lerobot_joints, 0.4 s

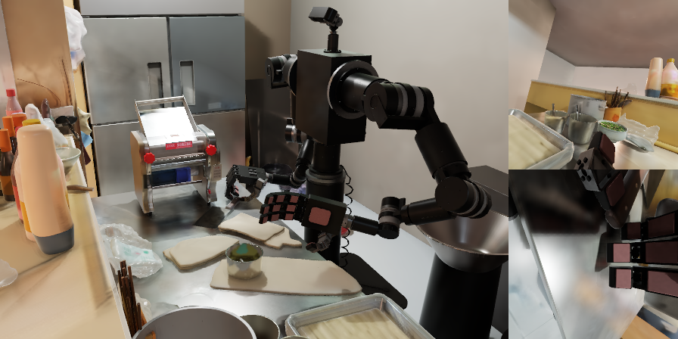R joints 86 -88 -137 -62 -121 71 119, 316 -299 19, 76 54 -36, 57 -82 -4, 25, tips -24 92 160, -27 136 163, -40 133 119, -37 152 94. L joints 83 38 158 107 110 -51 127, 345 486 207, 76 1 -65, -65 0 -76, 122, tips -34 -91 164, 69 -223 214, 65 -250 188, 61 -267 155. Camera 948 1676 922, -32 -88 -34, -94 34 0
{"right_j1.pos": 86.1, "right_j2.pos": -88.3, "right_j3.pos": -136.7, "right_j4.pos": -62.1, "right_j5.pos": -120.9, "right_j6.pos": 71.2, "right_j7.pos": 119.0, "right_grip.pos": 21, "right_thumb_x.pos": -23.5, "right_thumb_y.pos": 92.2, "right_thumb_z.pos": 159.8, "right_index_x.pos": -26.8, "right_index_y.pos": 135.6, "right_index_z.pos": 163.2, "right_middle_x.pos": -39.7, "right_middle_y.pos": 133.2, "right_middle_z.pos": 119.1, "right_ring_x.pos": -37.4, "right_ring_y.pos": 152.5, "right_ring_z.pos": 94.1, "left_j1.pos": 82.6, "left_j2.pos": 37.9, "left_j3.pos": 157.6, "left_j4.pos": 106.5, "left_j5.pos": 110.0, "left_j6.pos": -51.3, "left_j7.pos": 127.2, "left_grip.pos": 100, "left_thumb_x.pos": -34.3, "left_thumb_y.pos": -91.0, "left_thumb_z.pos": 164.0, "left_index_x.pos": 68.8, "left_index_y.pos": -222.9, "left_index_z.pos": 214.0, "left_middle_x.pos": 65.0, "left_middle_y.pos": -249.9, "left_middle_z.pos": 188.5, "left_ring_x.pos": 61.1, "left_ring_y.pos": -266.8, "left_ring_z.pos": 155.0}

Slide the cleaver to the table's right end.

{"right_j1.pos": 84.4, "right_j2.pos": -86.4, "right_j3.pos": -136.7, "right_j4.pos": -63.7, "right_j5.pos": -121.1, "right_j6.pos": 71.7, "right_j7.pos": 119.8, "right_grip.pos": 20, "right_thumb_x.pos": -23.7, "right_thumb_y.pos": 92.2, "right_thumb_z.pos": 160.0, "right_index_x.pos": -26.8, "right_index_y.pos": 136.1, "right_index_z.pos": 163.7, "right_middle_x.pos": -39.6, "right_middle_y.pos": 133.6, "right_middle_z.pos": 119.5, "right_ring_x.pos": -37.3, "right_ring_y.pos": 152.9, "right_ring_z.pos": 94.5, "left_j1.pos": 82.6, "left_j2.pos": 37.9, "left_j3.pos": 157.6, "left_j4.pos": 106.5, "left_j5.pos": 110.0, "left_j6.pos": -51.3, "left_j7.pos": 127.2, "left_grip.pos": 100, "left_thumb_x.pos": -34.3, "left_thumb_y.pos": -91.1, "left_thumb_z.pos": 164.0, "left_index_x.pos": 68.6, "left_index_y.pos": -222.9, "left_index_z.pos": 214.0, "left_middle_x.pos": 65.1, "left_middle_y.pos": -249.9, "left_middle_z.pos": 188.5, "left_ring_x.pos": 60.7, "left_ring_y.pos": -266.7, "left_ring_z.pos": 155.0}
